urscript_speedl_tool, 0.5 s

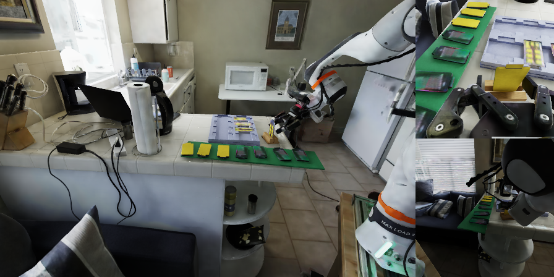R 315 394 884, -81 57 -12, -14 2 99, 72. Camera 460, 0 45 89, 100 -1 0

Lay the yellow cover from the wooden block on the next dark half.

speedl(in_tool([-0.007, 0.000, 0.011, 0.00, 0.23, 0.01]), a=5)
rq_move(63)
